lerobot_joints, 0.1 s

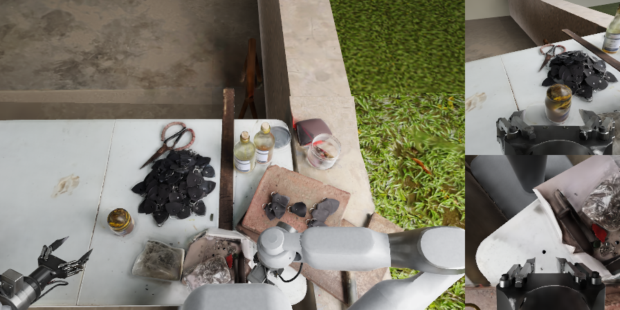R joints -122 -40 89 138 16 -27 -68, 241 -127 72, 0 1 -100, 59 81 1, 32. L joints 136 -50 -111 -124 -56 32 48, 302 437 181, 75 -32 -57, -39 -92 -1, 88. Camera 53 -35 1181, 48 1 -88, -1 -100 -1
{"right_j1.pos": -122.2, "right_j2.pos": -40.2, "right_j3.pos": 89.1, "right_j4.pos": 138.3, "right_j5.pos": 15.7, "right_j6.pos": -26.6, "right_j7.pos": -68.2, "right_grip.pos": 37, "left_j1.pos": 135.6, "left_j2.pos": -50.1, "left_j3.pos": -110.9, "left_j4.pos": -123.8, "left_j5.pos": -55.7, "left_j6.pos": 32.3, "left_j7.pos": 48.1, "left_grip.pos": 100}

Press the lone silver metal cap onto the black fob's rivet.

{"right_j1.pos": -122.0, "right_j2.pos": -41.4, "right_j3.pos": 86.9, "right_j4.pos": 137.7, "right_j5.pos": 15.8, "right_j6.pos": -26.5, "right_j7.pos": -66.5, "right_grip.pos": 17, "left_j1.pos": 135.6, "left_j2.pos": -50.1, "left_j3.pos": -110.9, "left_j4.pos": -123.8, "left_j5.pos": -55.7, "left_j6.pos": 32.3, "left_j7.pos": 48.1, "left_grip.pos": 100}
